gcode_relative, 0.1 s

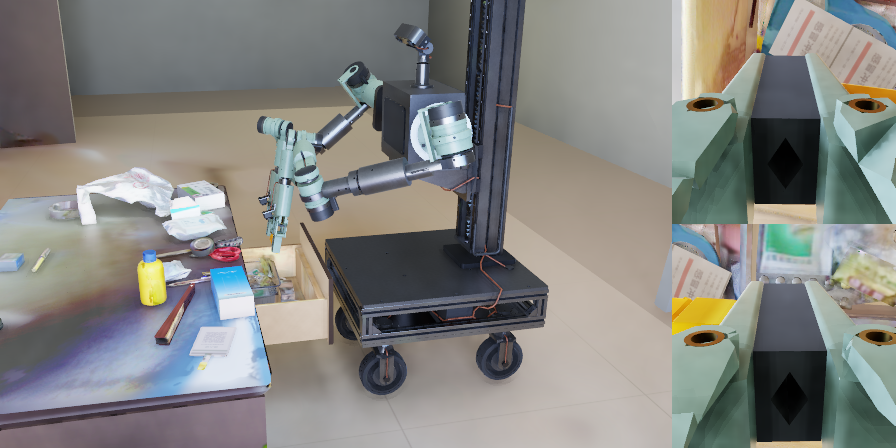R 494 -135 463, 20 11 -97, 4 -99 -10, 0. L 497 19 466, 19 22 -96, 8 -97 -21, 0. Base. Head 0 52. Camera 734 1929 1241, -20 -92 -34, -98 22 0

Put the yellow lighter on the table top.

T1 G91 G1 X10.6 Y-9.6 Z17.6 A-0.1 B-3.5 C-0.2 S0.0
T2 G91 G1 X11.1 Y-9.6 Z17.3 A0.1 B-3.4 C-0.2 S0.0
